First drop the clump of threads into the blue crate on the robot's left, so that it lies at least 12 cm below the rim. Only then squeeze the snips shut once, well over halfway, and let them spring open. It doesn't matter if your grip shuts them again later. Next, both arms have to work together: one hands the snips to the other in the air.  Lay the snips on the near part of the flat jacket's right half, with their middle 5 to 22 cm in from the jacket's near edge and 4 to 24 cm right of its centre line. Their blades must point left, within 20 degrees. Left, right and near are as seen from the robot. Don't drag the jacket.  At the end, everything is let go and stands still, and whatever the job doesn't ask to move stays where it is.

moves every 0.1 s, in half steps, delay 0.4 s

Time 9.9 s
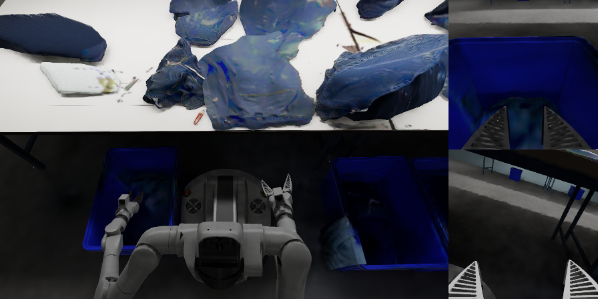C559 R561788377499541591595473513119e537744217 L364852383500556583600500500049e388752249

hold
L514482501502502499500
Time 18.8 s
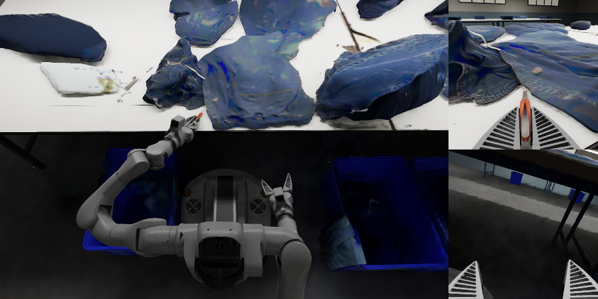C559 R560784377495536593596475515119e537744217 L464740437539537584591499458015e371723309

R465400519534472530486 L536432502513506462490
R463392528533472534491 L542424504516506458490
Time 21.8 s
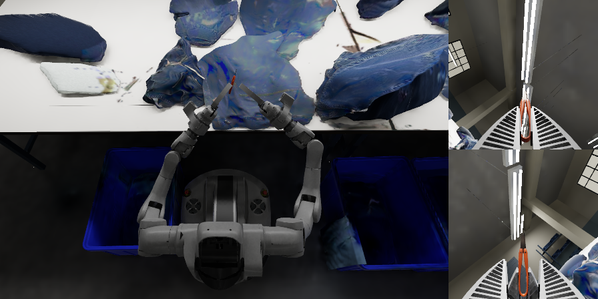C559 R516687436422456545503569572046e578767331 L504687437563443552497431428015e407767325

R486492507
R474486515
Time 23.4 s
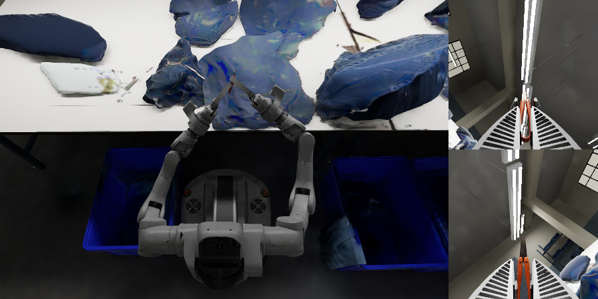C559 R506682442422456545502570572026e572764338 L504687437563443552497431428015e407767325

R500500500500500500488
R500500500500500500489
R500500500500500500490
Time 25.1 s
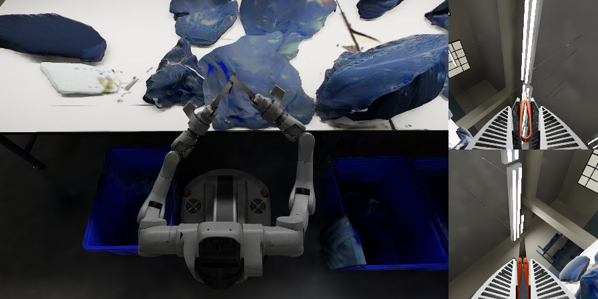C559 R506682442422456545503570572018e572764338 L504687437563443552497431428039e407767325

L476522480
R512506494502500499490 L463532467
R523514489503500497490 L455538457
R528528492505502487490 L447540447
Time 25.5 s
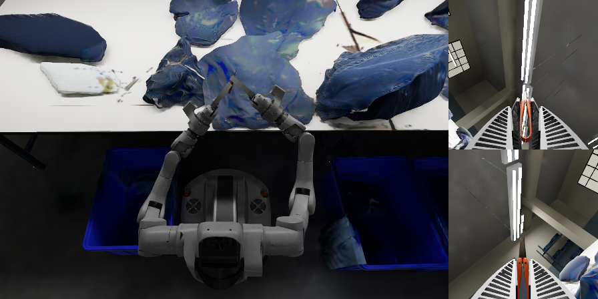C559 R506682442422456545503570572018e572764338 L503687437563443553497431428039e406767324

R530536495507504477490 L438538440
R533536501511504470490 L441532443
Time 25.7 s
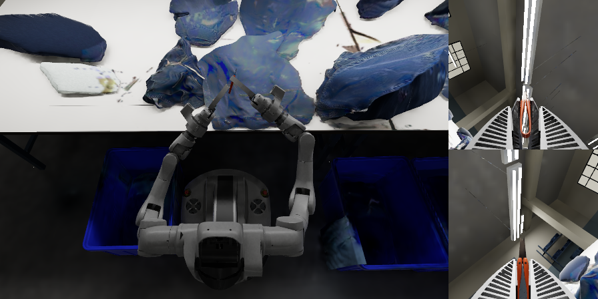C559 R507681441422456545503569573018e573764337 L499689434562442553497431428039e404768319

R532532503514504464490 L449528447
R531534507518506459490 L461522456
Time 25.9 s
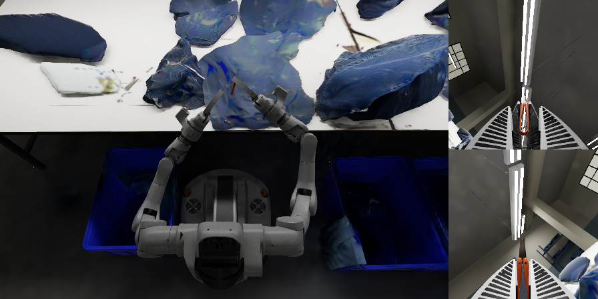C559 R510684440421458544505567574018e576763337 L492692430562442553497431427039e400768313

R531536509521508454490 L471520465
R532536514522508450490 L488512479
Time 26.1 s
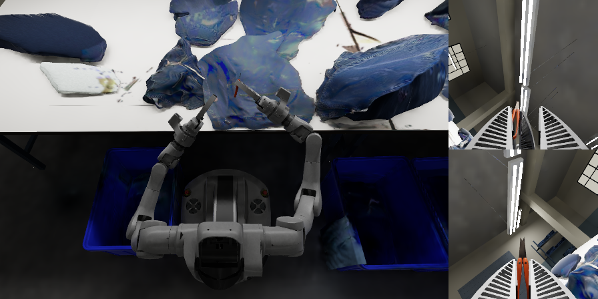C559 R513688440418464544513563576018e581761337 L485694424562442553497431427039e395768305

R533534516522508448490 L505508489
R537528517524508448490 L508502492
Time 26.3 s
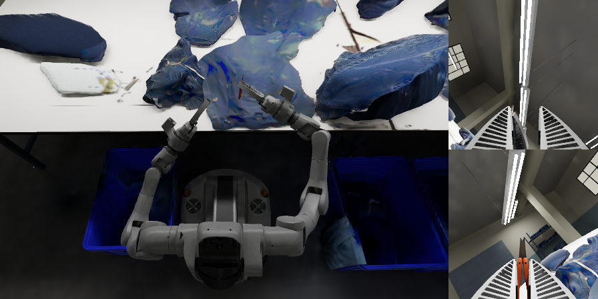C559 R516691441414474544524555580018e586756338 L479696420562442553498431428039e392767300

R538526515526508449490 L506502493
R536526514526508449490 L506502493
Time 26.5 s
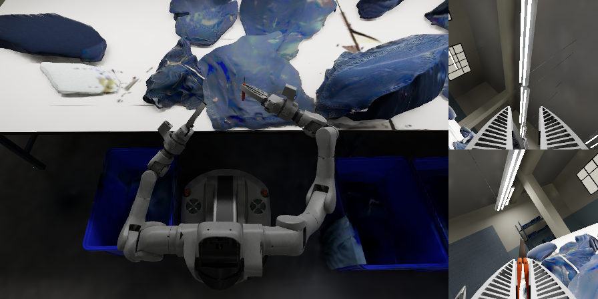C559 R519696442411486544535544583018e592751338 L477697419562443553498431428039e391766297

R534528514524508448490 L506502493
R534528514524508448490 L503500495
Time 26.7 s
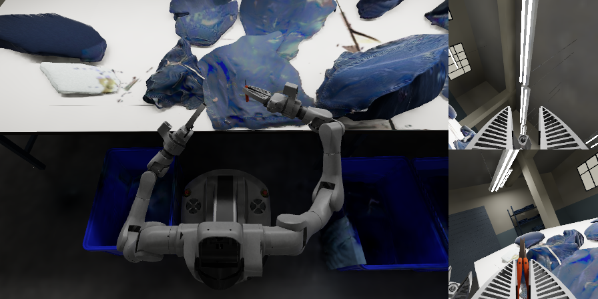C559 R522701444411500546544530585018e597745338 L477697418562443553498431428039e391766296

R534526514526508449490
R536526512525506446490
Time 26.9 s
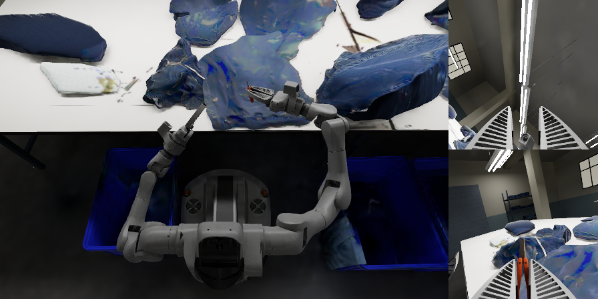C559 R525705446414512549550513585018e602740338 L477697418563443553498431428039e391766296

R538530513525504446490
R548524513524504448490
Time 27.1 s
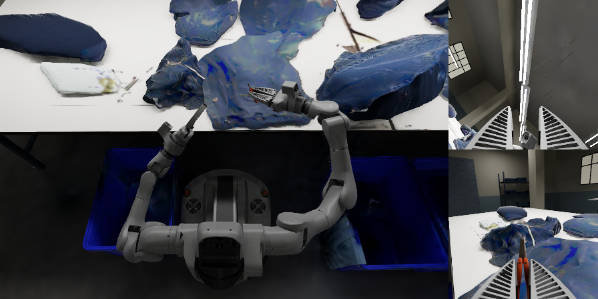C559 R529709448419524553554496584017e605736337 L478698418563443553497431428039e391766296

R553528510522502448490
R568528509520498447490
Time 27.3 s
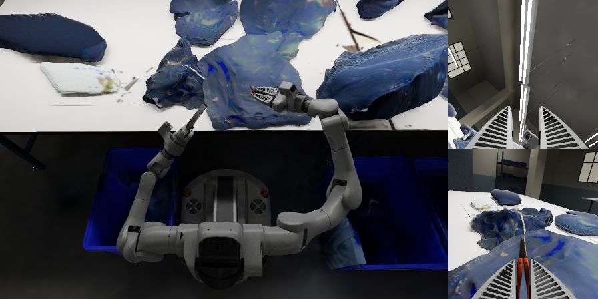C559 R532713449426534557553478582017e608732335 L478698418563443553497431428039e391766296

R578528508518494447490
R591524507514492450490
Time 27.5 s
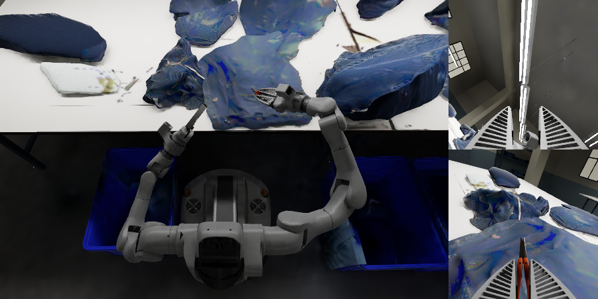C559 R537717451434543562549461578017e610729334 L478697418563443553497431428039e391766296

R600522505509490453490
R593524505507492461490
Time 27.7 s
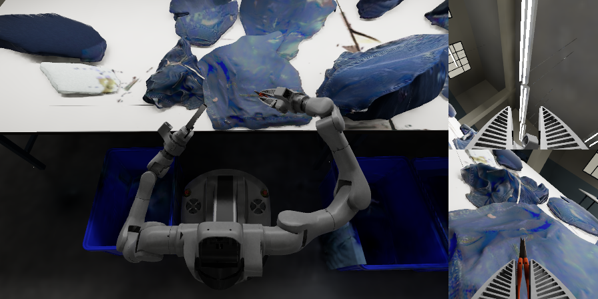C559 R543721452443550565539447575017e613726332 L478697418563443553497431428039e391766296

R581530504508492467490
R561540502505494477490
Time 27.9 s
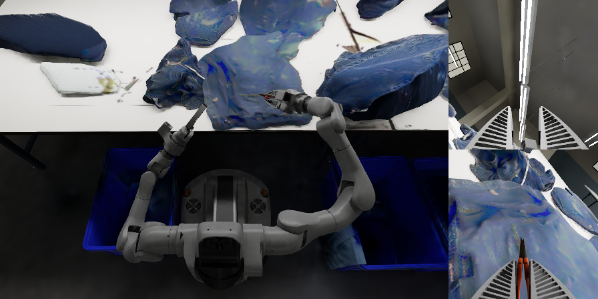C559 R552724452451557566525437574017e614724330 L478697418563443553497431428039e391766296

R543550500502496484490
R525546500500498492490
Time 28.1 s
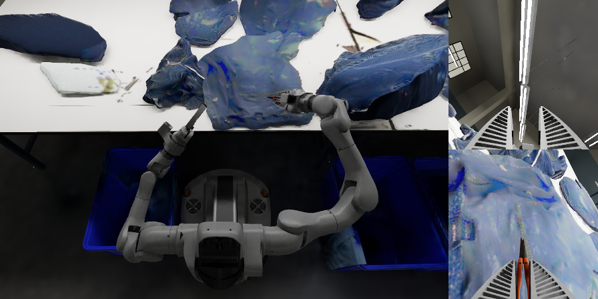C559 R562727453458562566513432572017e616722328 L478697418563443553497431428039e391766296

R513540499
R506524499
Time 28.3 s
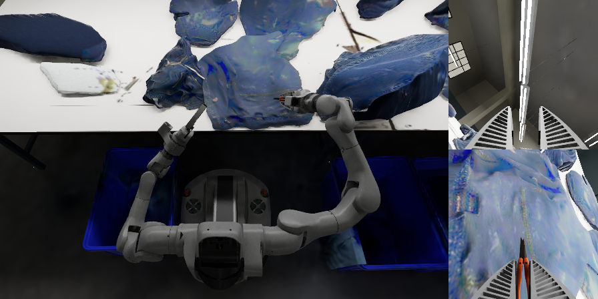C559 R568730453462564567505429571017e617722326 L478697418563443553497431428039e391766296

R502508499
hold
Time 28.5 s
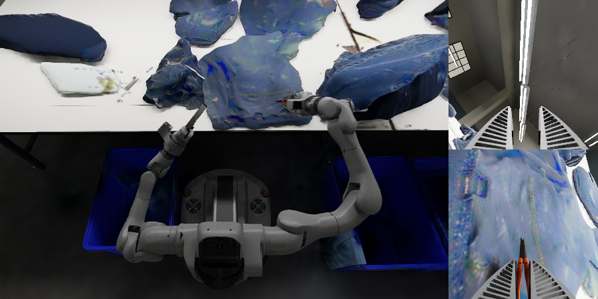C559 R571734453463565567502429570017e618722325 L478697418563443553497431428039e391766296

hold
R500498502498500500514
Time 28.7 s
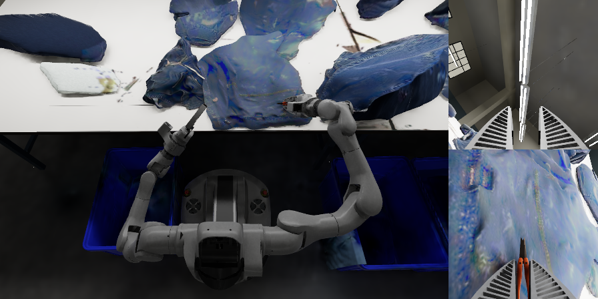C559 R572737453464565566501429571017e618723324 L478697418563443553497431428039e391766296

R499496506500500500509
R500492508500500498514
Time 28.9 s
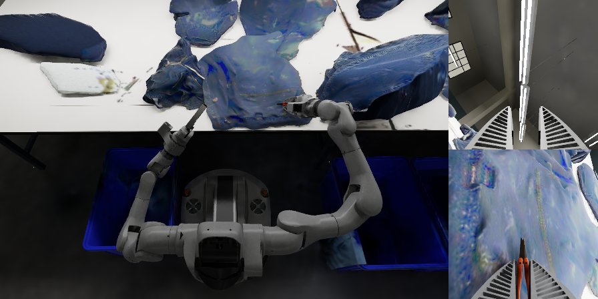C559 R572737453464565566501429571017e618723324 L478697418563443553497431428039e391766296

R502492509500502498508
R501492506500502500505
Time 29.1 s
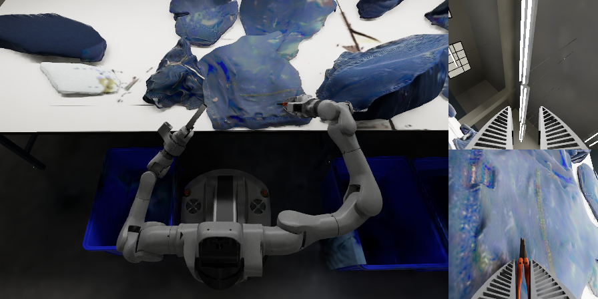C559 R571737453463566566501430571020e618723324 L478697418563443553497431428039e391766296

R503498503
R510488492
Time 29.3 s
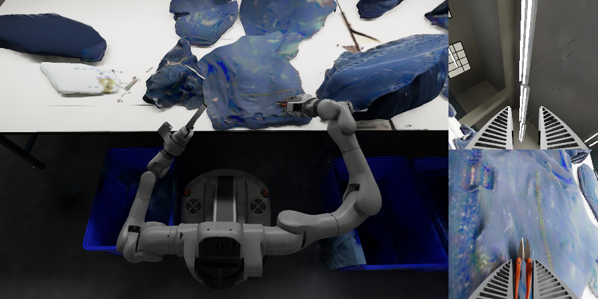C559 R571736454464566566501429571029e617723325 L478697418563443553497431428039e391766296

R517474481500504500500
R528454469500516500500
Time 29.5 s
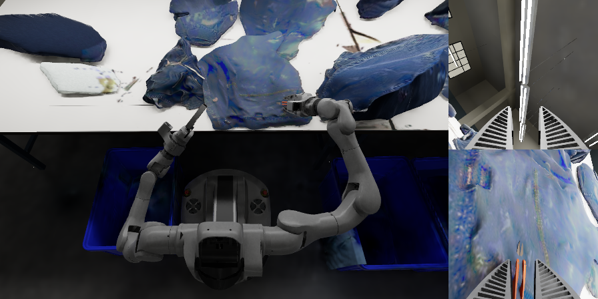C559 R571735454464566566501429571033e617723326 L478697418563443553497431428039e391766296

R540448462498526500500
R543450463500534500500
